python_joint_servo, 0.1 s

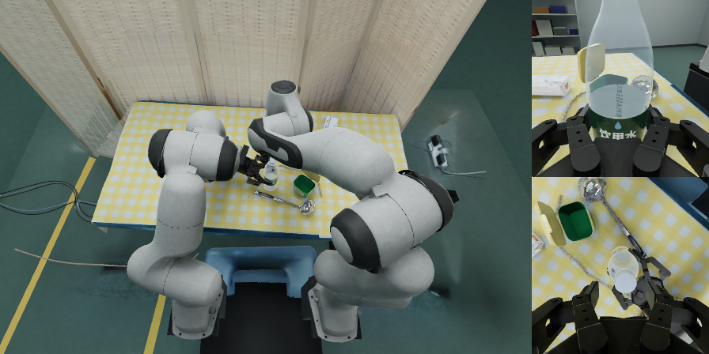R joints -16 -6 42 -129 6 125 123, 455 -20 261, -1 2 -100, -55 83 2, 55. L joints -17 37 14 -120 -80 93 113, 456 -13 93, -25 -93 -26, -97 26 0, 57. Camera -139 26 1145, 49 -1 -87, 1 -100 3
right.servo_j([-0.287, -0.097, 0.741, -2.258, 0.108, 2.189, 2.154])
right.gripper.move(0.055)
left.servo_j([-0.303, 0.652, 0.243, -2.094, -1.388, 1.622, 1.966])
left.gripper.move(0.057)

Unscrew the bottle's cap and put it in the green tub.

right.servo_j([-0.289, -0.076, 0.752, -2.240, 0.067, 2.187, 2.204])
left.servo_j([-0.299, 0.663, 0.243, -2.083, -1.385, 1.614, 1.972])
left.gripper.move(0.017)
